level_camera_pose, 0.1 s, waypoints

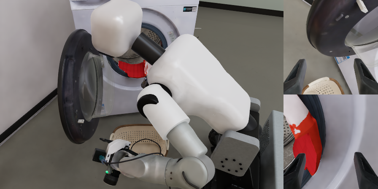R 37 665 886, -6 48 87, 8 87 -48, 41. L -138 568 408, -76 23 61, 32 -68 66, 41. Camera 1028, 0 65 76, 100 0 0
R509666471494548587508587452041 L466642352424523561532432566041

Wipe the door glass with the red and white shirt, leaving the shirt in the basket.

R506661468496543590502590458041 L462630355427514566548443566041
